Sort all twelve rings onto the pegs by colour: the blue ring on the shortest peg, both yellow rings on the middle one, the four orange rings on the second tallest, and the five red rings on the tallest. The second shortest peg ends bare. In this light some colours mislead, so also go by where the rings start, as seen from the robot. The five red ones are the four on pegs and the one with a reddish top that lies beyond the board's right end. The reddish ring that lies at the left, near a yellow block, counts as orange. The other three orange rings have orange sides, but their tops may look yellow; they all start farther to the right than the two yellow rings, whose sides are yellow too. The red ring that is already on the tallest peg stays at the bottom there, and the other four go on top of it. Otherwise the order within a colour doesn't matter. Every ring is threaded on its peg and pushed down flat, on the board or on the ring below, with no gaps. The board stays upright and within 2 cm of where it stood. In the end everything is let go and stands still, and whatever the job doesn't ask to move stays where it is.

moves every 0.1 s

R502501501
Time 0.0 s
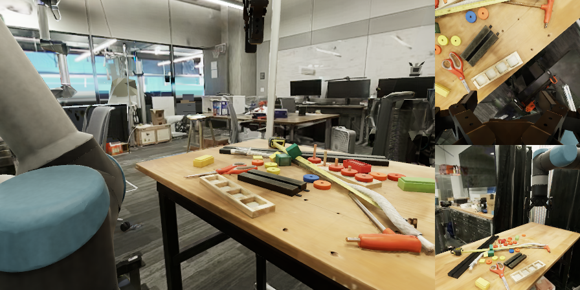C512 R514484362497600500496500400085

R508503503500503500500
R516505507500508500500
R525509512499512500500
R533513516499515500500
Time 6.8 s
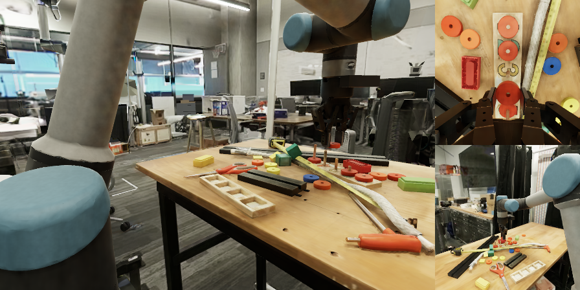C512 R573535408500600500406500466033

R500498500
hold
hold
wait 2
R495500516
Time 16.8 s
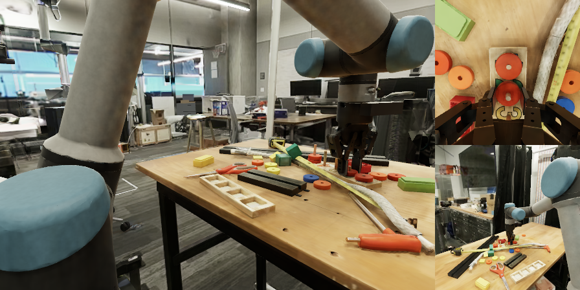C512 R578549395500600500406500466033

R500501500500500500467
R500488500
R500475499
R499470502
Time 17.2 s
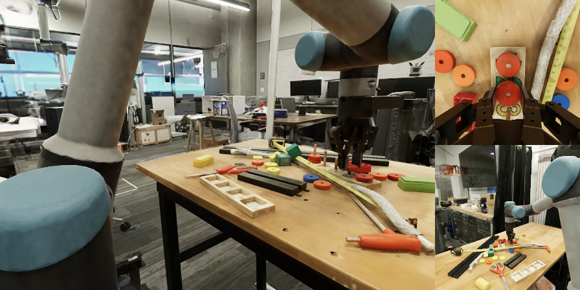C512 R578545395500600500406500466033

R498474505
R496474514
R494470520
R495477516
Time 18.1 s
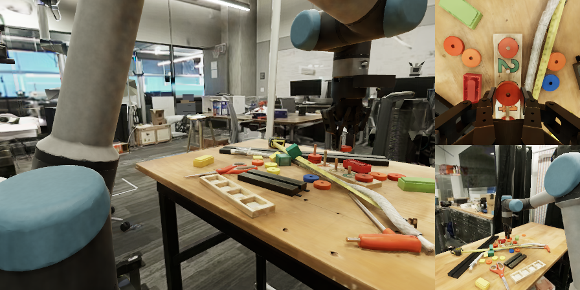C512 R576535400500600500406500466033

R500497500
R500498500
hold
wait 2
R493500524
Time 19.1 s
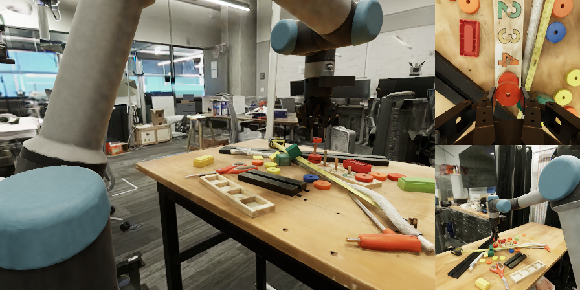C512 R567534423501600500406501466033

R500504499
R500504500
R500504500
R500504500
R500503500
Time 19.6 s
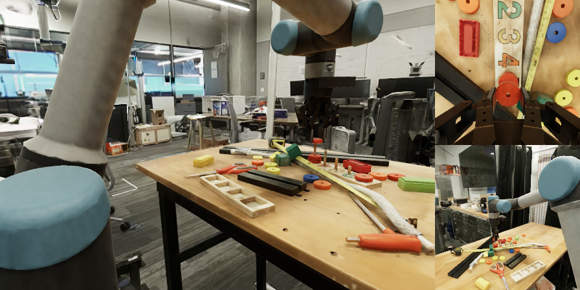C512 R567535423500600500406501466033

R500502500
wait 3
R500502500
R500503500
R499503500
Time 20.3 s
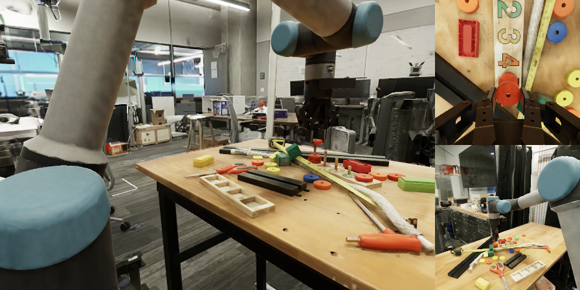C512 R567536423500600500406500466033

R499503500
R499502500
R500502500
hold
R500502500
R499502500
R499502500
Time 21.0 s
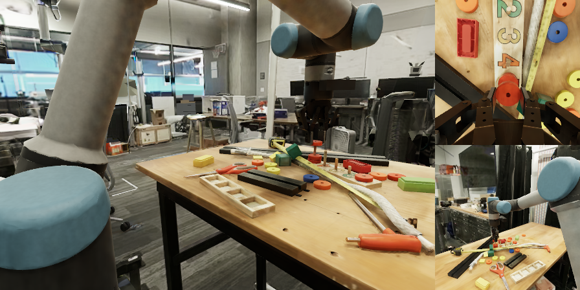C512 R567536423500600500406500466033

R499502500
R500502500
R500502500
R500502500
R499502500
R500503500
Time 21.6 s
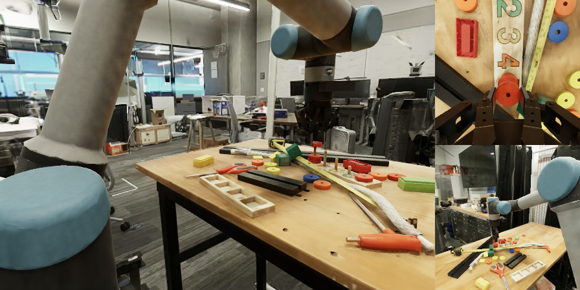C512 R567537423500600500406500466033

R500503500
R500502500
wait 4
R500503500
R500504500
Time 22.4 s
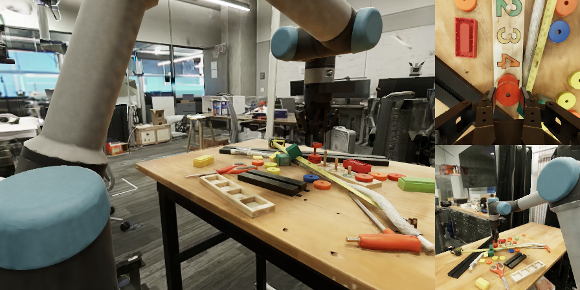C512 R567538423500600500406500466033

R500507500
R500507500
R500508500
R500507500
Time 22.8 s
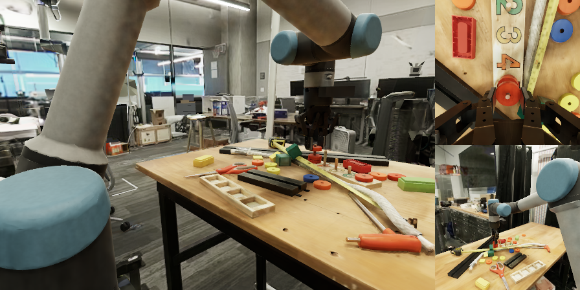C512 R567541423500600500406500466033

R500508500
R500508500
R500508500
R500506500
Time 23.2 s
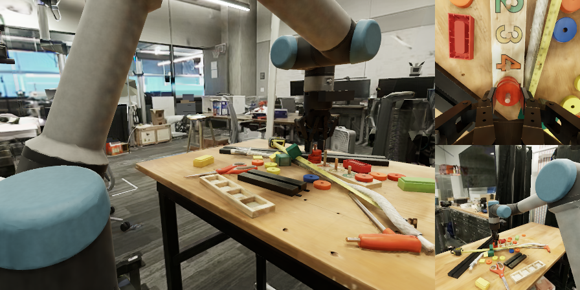C512 R567543423500600500406500466033

R500505500
R500503500
R499502500500500500514
R499501500500500500510
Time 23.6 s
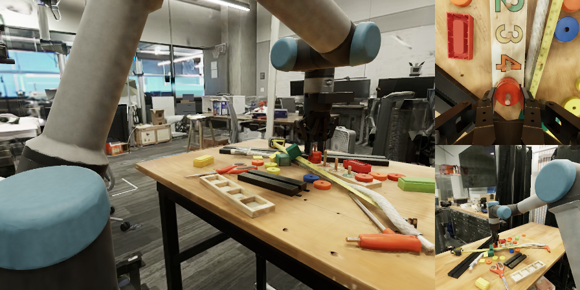C512 R567544423500600500406500466035

R499501499500500501510
R500500499500500501505
R500485500
R501469500
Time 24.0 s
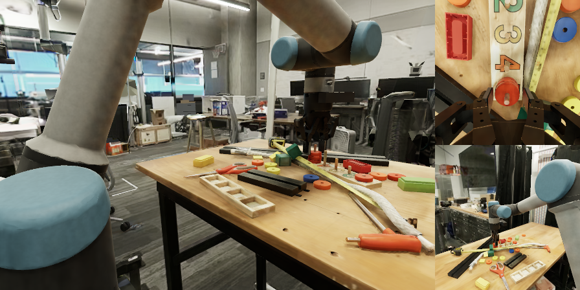C512 R567542423499600500406499466042

R502468498500500499508
R502478495500500499508
R502489495500500499508
R501492497
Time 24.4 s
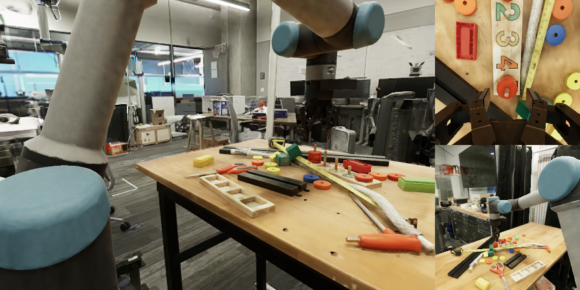C512 R567536422499600500406499466050

R501494499
R501495500
R501496500
R501498500
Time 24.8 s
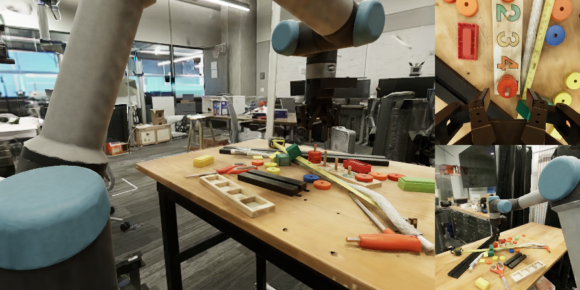C512 R568535422500600500406500466051

hold
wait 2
R512504477
R533516426
R546526380
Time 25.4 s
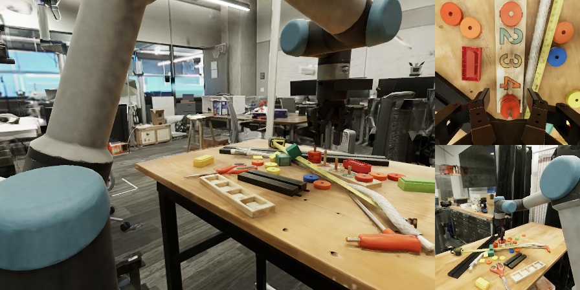C512 R572537413500600500406500466051

R536525387
R516514438
R503505483
R499502500
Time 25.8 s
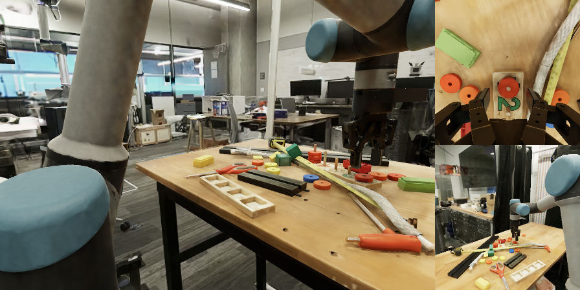C512 R581543385500600500406500466051

R499502501
R499502501
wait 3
R499505500
R499510500
R499513500
R500514500
R500513500
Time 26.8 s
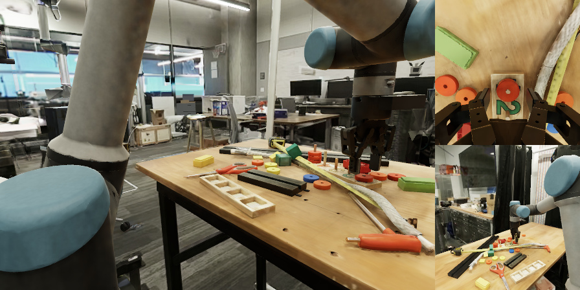C512 R581546385501600500406501466051

R500512500
R499509500
R499507500
R500505500500500501490
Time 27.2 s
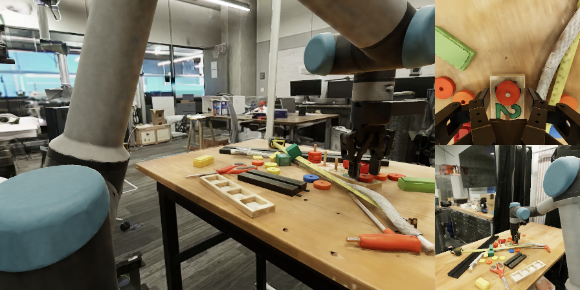C512 R581549385501600500406501466051

R500504500500500501490
R500503500500500501491
hold
hold
hold
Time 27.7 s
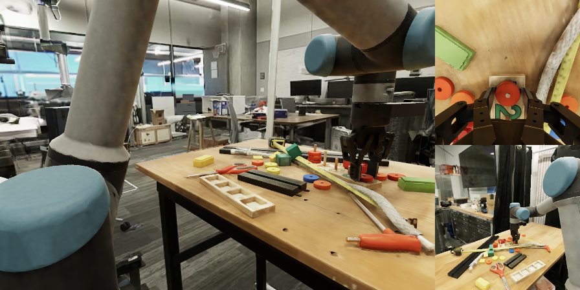C512 R581549385500600500406500466041

R500501500500500500460
R500500500500500500460
R500500500500500500461
R500500500500500500467
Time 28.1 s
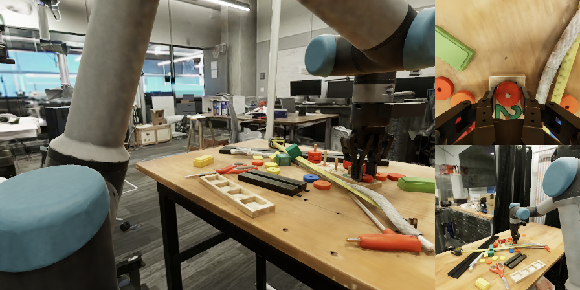C512 R581549385500600500406500466033

R500500500500500500467
R500500500500500500467
R500493500
R500486500
R498474505
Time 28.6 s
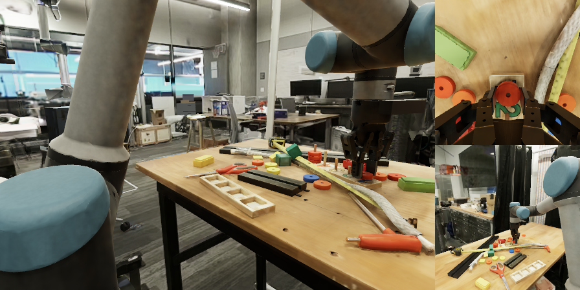C512 R581547385499600500406499466033

R496467511
R494463520
R493465524
R495477517
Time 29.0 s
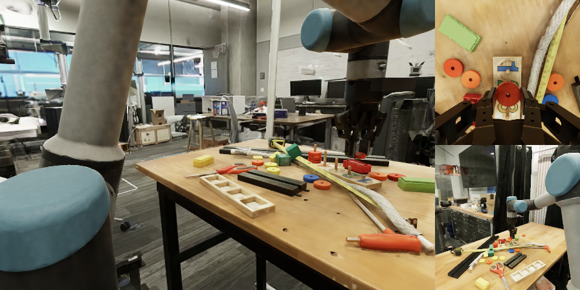C512 R579536391499600500406499466033

R497488507
R500495501
R500495501
R500496501
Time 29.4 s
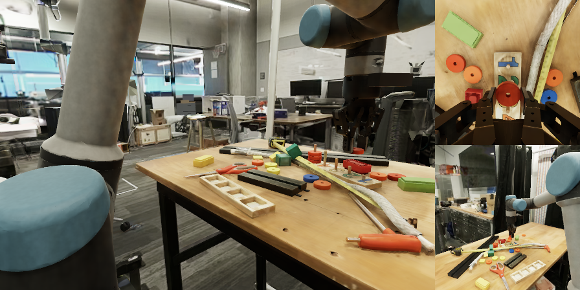C512 R579535392499600500406499466033

R499497500
R499498500
hold
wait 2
R495500520
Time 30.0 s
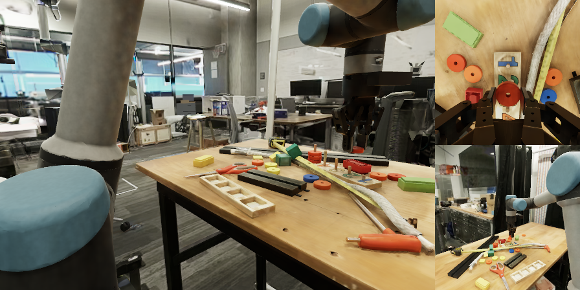C512 R578534392500600500406500466033

R482501562
R466502601
R464504594
R479504551
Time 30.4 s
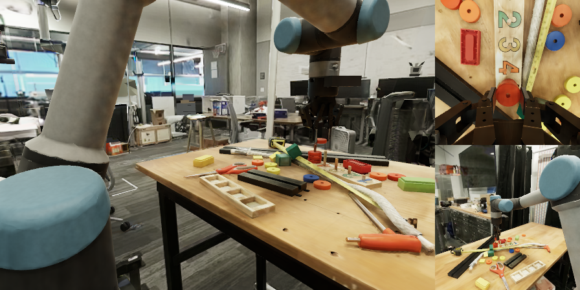C512 R568534422500600500406500466033

R494503514
R501502500
R501502500
R501502500
R501502500
R501502500
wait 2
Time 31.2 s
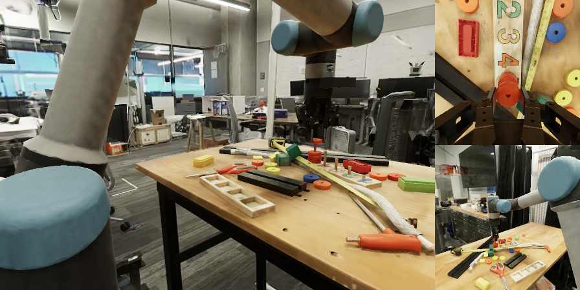C512 R567535423500600500406500466033

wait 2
R500501500
R500502499
R500503499
R500504499
R499503500
R499503500
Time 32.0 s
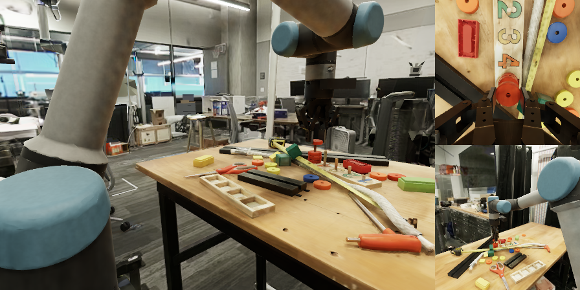C512 R568536423500600500406500466033

R499503500
R499503500
R499503499
R499503499
R499503500
R500502500
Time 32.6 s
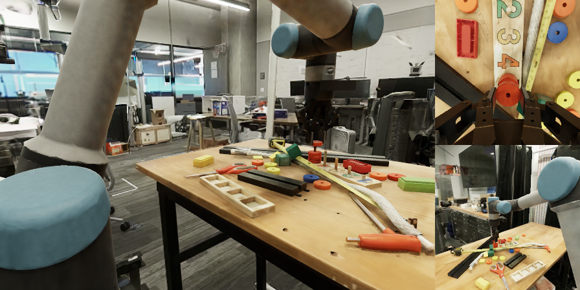C512 R567537423500600500406500466033

R500502500
R500502500
R499502500
R499503500
R499503500
R500502500
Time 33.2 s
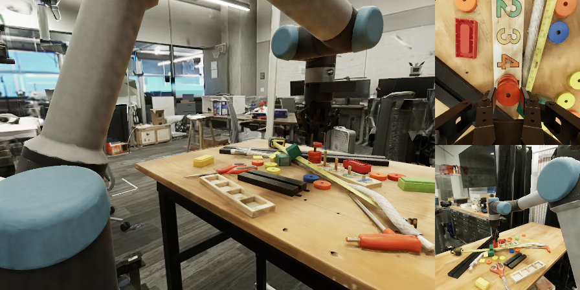C512 R567538423500600500406500466033

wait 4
R500502500
R500504500
R500507500
R500508500
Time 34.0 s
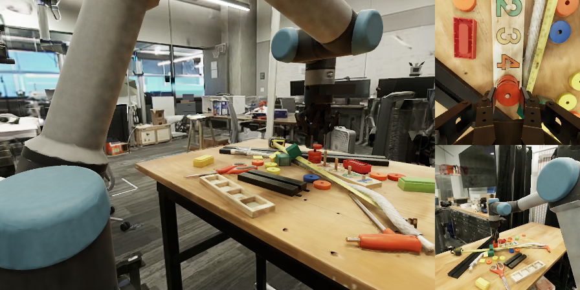C512 R567539423500600500406500466033

R500507500
R500506500
R500504500
R500504500
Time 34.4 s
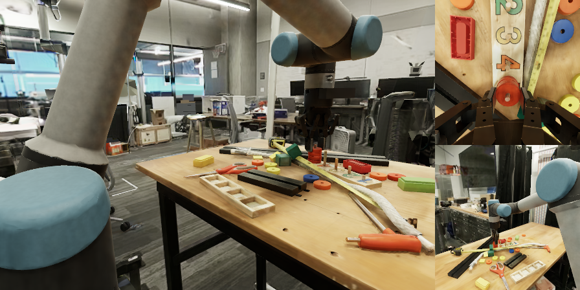C512 R567541423500600500406500466033

R500502500500500500514
R500501500500500500510
R500500500500500500510
R500500500500500500505
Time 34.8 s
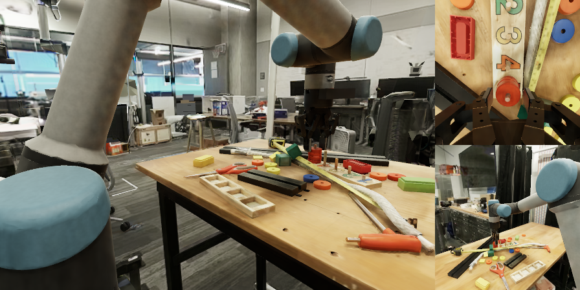C512 R567542423500600500406500466043

R500493500
R500485500
R492473497500500500508
R485465495500500500508
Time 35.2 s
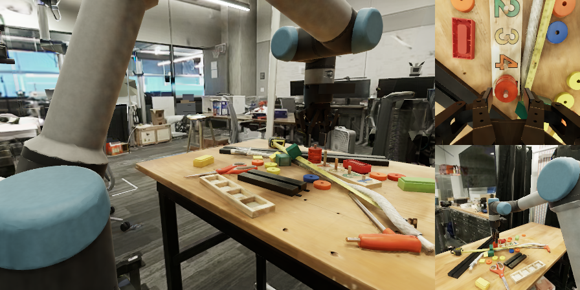C512 R567539423499600500406499466043

R475464492506500501508
R471468491512501503500
R479479493511501502500
R491488497505500501500
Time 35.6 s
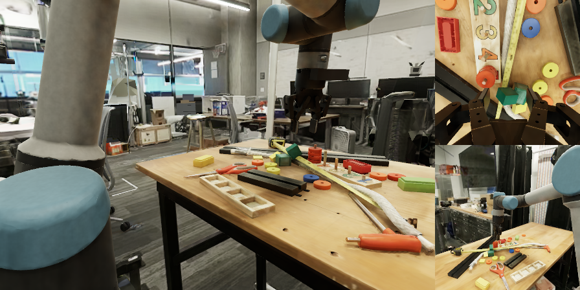C512 R557528420496599510406499467051

R500495500
R500496500
R501496500
R501496500
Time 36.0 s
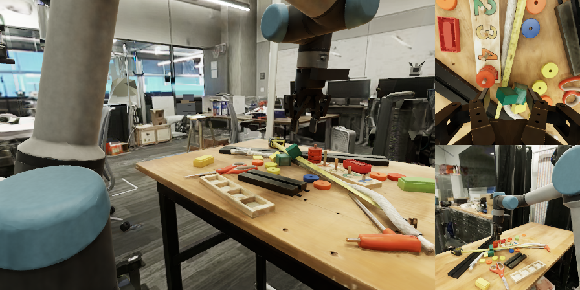C512 R557528420496599510406499466051

R501496500
R500497500
R500498500
hold
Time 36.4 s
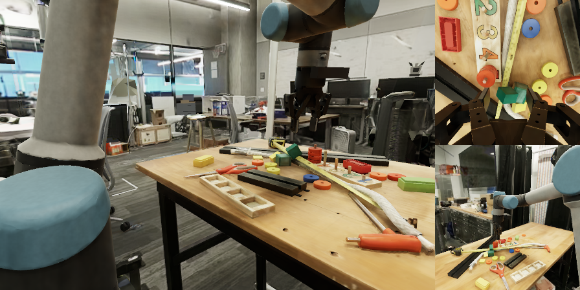C512 R557527420496599510406500466051

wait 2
R494505498
R478519493
R458536486
R444547480
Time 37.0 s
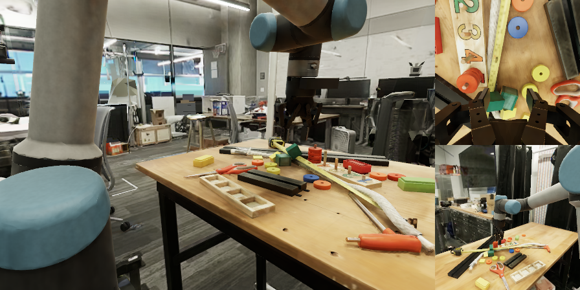C512 R551533417496599510406500466051

R444545479
R458533483
R479516492
R493505498
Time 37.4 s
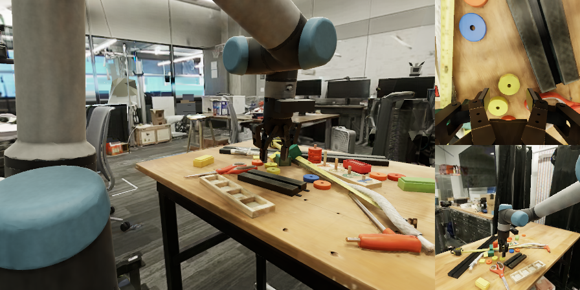C512 R535546411496599510406500466051

hold
hold
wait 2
R500505500500500500493
R500509500500500500493
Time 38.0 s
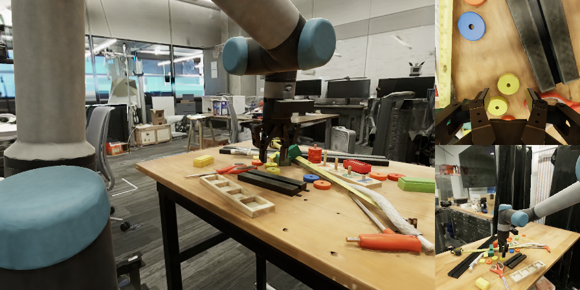C512 R535546411496599510406500466047

R500513500500500500494
R499514500
R499513500
R500511500
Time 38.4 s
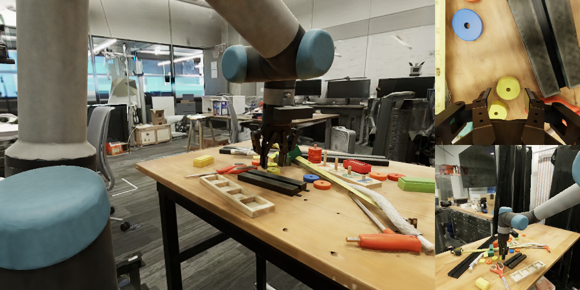C512 R535550411497599511406501466044

R500509499
R500508499
R500506499
R500504500
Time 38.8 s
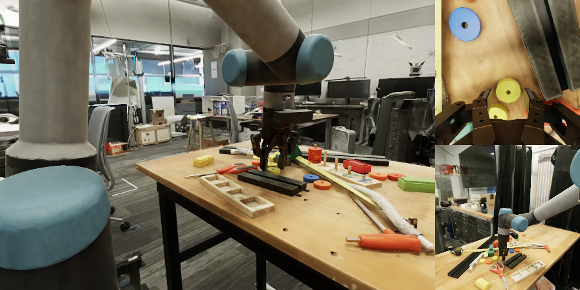C512 R535552411497599511406501466044

R500503499
R500503499
R500502499
R500502500
R500502500499500500460
R501501500499500500460
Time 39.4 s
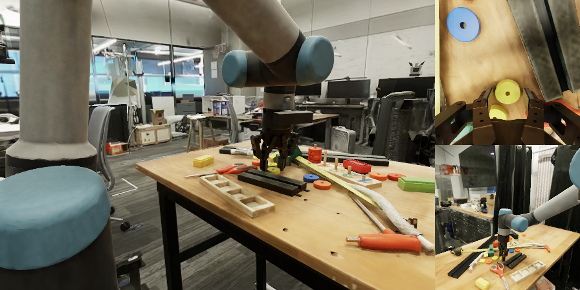C512 R535553411497599510406500466038

R501500500500500500460
R500498500500500500467
R500498500500500500467
R500498500500500500467
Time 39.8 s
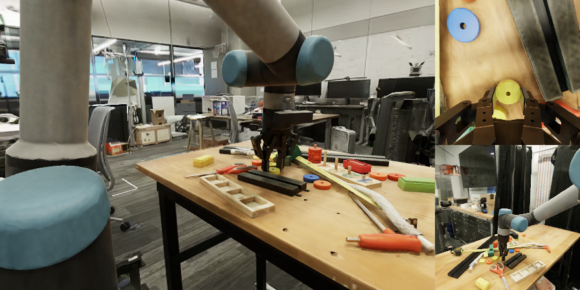C512 R535553411496599509406500466033

R500491500
R501483501
R505471500
R510465499
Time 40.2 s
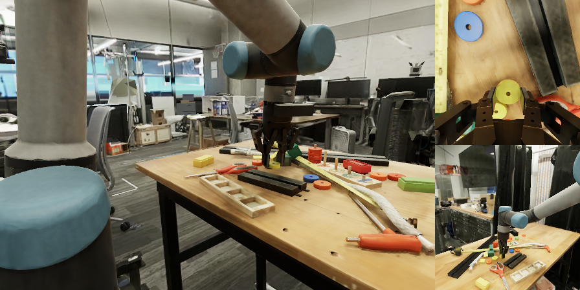C512 R535547411496599509406499466033

R519463497
R524465497
R518477498
R508489499
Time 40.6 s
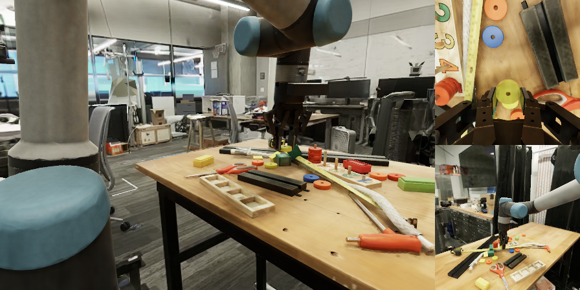C512 R542537410496599510406500466033

R501498500
R501498500
R500498501
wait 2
R520500499
R565504493
R605511485
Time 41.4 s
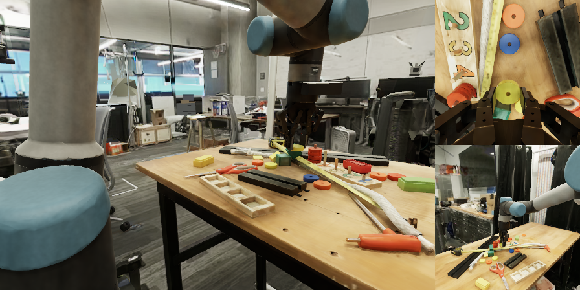C512 R555537409497599510406500466033

R599514481
R553511488
R514505496
R499502500
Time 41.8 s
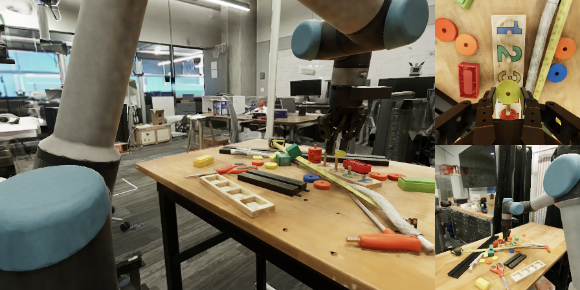C512 R574540405497599510406500466033

R499502500
R499502500
R500502500
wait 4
R499502500
R499503500
R499503500
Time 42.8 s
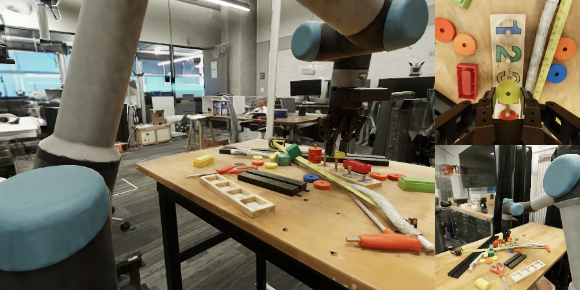C512 R574540405496599510406500466033

R500503500
R500503500
R500503500
R500502500
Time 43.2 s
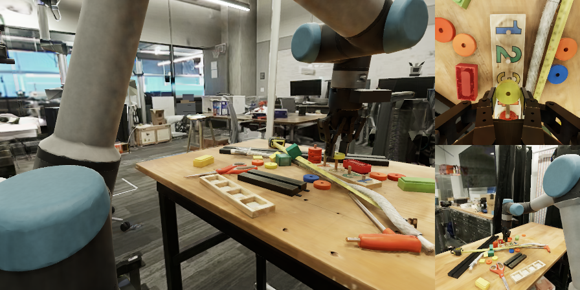C512 R574541405496599510406500466033

R500502500
R500502500
R500502500
R500502500
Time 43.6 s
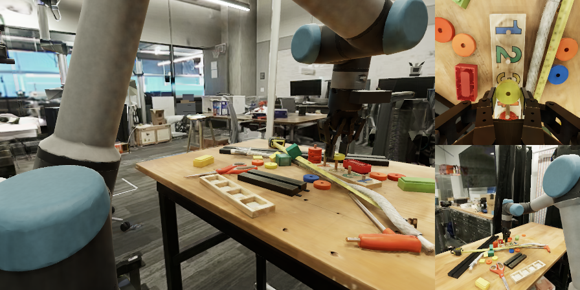C512 R574542405497599510406500466033

R500502500
R500502500
R500502500
R500502500
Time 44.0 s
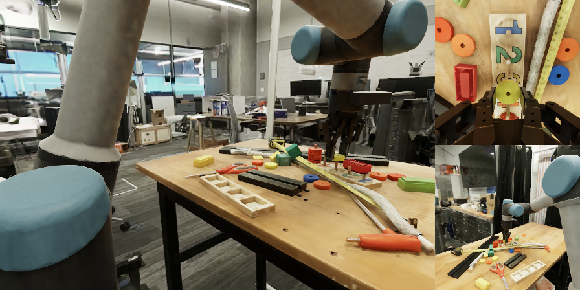C512 R574542405497599510406500466033

R500502500
R500502500
hold
hold
